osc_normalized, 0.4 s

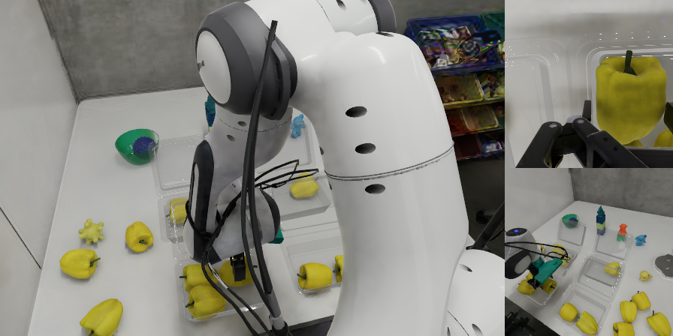R 415 116 57, 0 0 -100, -100 8 0, 73. Camera -112 214 860, 73 -19 -66, -26 -97 0

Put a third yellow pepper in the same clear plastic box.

[-0.020, 0.150, 0.211, -0.003, 0.001, 0.141, -0.67]
